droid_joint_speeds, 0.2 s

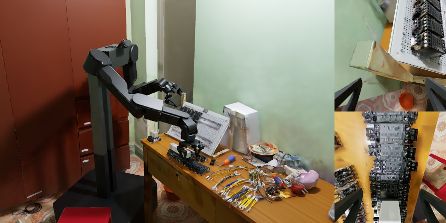R joints -57 15 68 -37 -83 -50 56, 580 -250 49, 8 -6 -99, -55 -83 0, 88. L joints -5 -19 -5 125 2 -14 -66, 373 216 205, 78 -3 -62, -35 -85 -39, 99. Camera 970 -1741 874, -31 89 -34, 94 33 0

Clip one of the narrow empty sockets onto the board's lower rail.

[0.03, -0.01, -0.04, -0.01, 0.00, -0.04, -0.05, 0.12, 0.00, 0.00, 0.00, 0.00, 0.00, 0.00, 0.00, 0.01]
